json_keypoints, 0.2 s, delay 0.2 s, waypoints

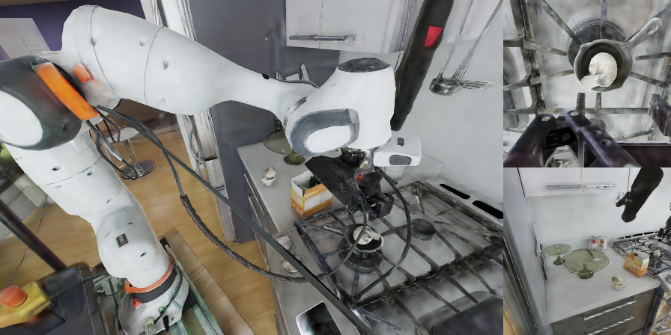R 467 -362 194, 22 -9 -97, 42 91 1, 62. Camera 50 -480 589, 50 66 -56, 75 -65 -10
{"arm": {"points": [441.0, -350.8, 310.3, 449.6, -399.1, 193.3, 484.1, -324.6, 193.9]}}

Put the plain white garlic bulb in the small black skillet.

{"arm": {"points": [438.2, -348.5, 313.8, 441.8, -396.2, 196.4, 477.9, -322.3, 196.3]}}
